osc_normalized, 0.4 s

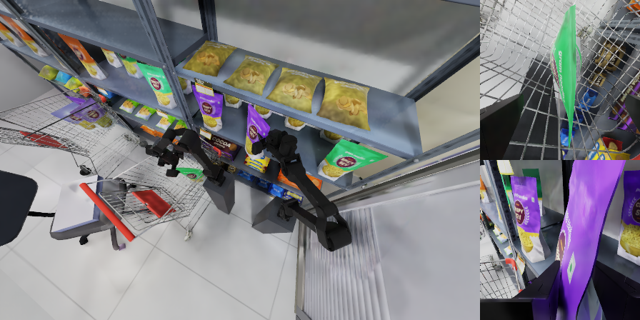R 238 74 249, 55 81 -20, 82 -57 -6, 23. L -20 478 -24, 13 -3 -99, 92 37 11, 86. Camera -213 -17 815, 43 19 -89, 45 -89 3

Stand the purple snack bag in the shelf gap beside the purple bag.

[0.333, 0.276, -0.087, 0.064, -0.057, 0.081, 0.60, 0.000, 0.000, 0.000, 0.000, 0.000, 0.000, -1.00]
